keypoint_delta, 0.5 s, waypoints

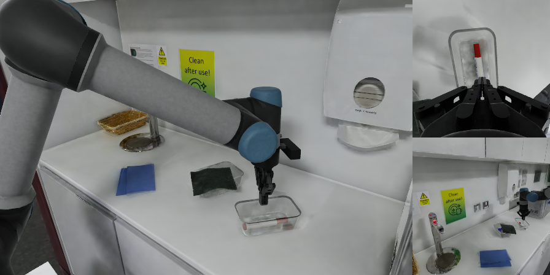R 144 472 628, 1 100 -9, 7 -10 -99, 1. Camera 573, -1 41 91, 100 3 0

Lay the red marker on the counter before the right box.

R509537511497502515508496474
